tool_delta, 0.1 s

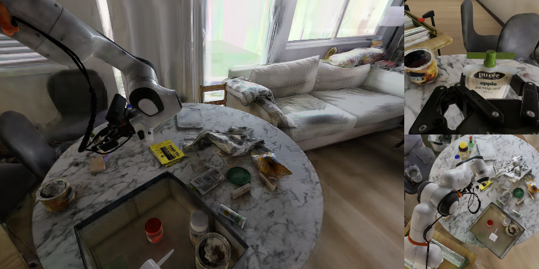R -380 437 575, -89 44 -11, -16 -6 99, 75. Camera 556, 1 57 82, 100 -1 0

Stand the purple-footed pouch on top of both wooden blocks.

R505501513494519510460
